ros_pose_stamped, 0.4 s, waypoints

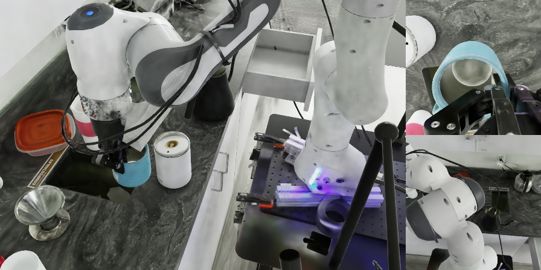R 434 363 220, 2 -1 -100, 11 99 0, 9. Camera 121 816 830, 20 -68 -70, -96 -28 0
pose: {position: {x: 0.4337, y: 0.3627, z: 0.2197}, orientation: {x: 0.056, y: 0.998, z: -0.002, w: 0.012}}
gripper: {position: 0.0094}

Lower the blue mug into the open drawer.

pose: {position: {x: 0.4170, y: 0.3420, z: 0.2341}, orientation: {x: 0.061, y: 0.998, z: 0.000, w: 0.000}}
gripper: {position: 0.0000}
